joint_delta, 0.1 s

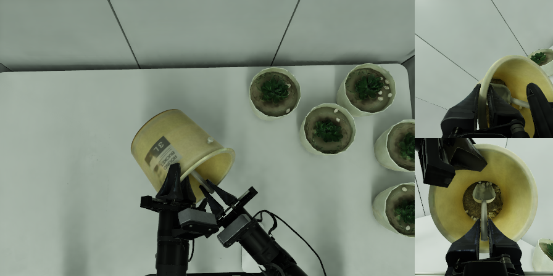R joints 38 93 -39 -1 -48 -7, 361 -36 257, 80 60 -1, 60 -79 12, 11. L joints -57 93 -79 89 50 -51, 391 16 365, 97 -13 -19, -23 -68 -70, 11. Camera 327 -33 1146, 16 -1 -99, -8 -100 0

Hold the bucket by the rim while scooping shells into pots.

R498499499499513504489 L502499499504506498489
